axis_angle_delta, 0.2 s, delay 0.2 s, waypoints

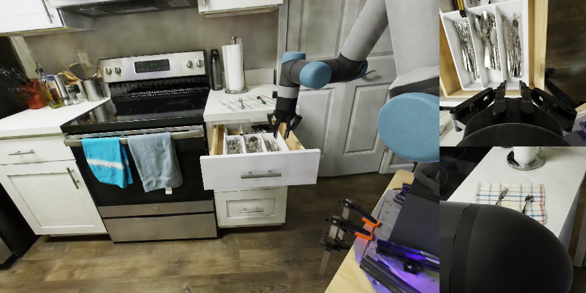R 492 -81 -27, 7 7 -99, -74 -67 -10, 30. Camera 55 609 333, 69 -57 -45, -67 -74 -8

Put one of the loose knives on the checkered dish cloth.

position: 0.2 -0.2 -5.5; rotation: -0.96 -0.25 -0.15 0.1; gripper: 3.0
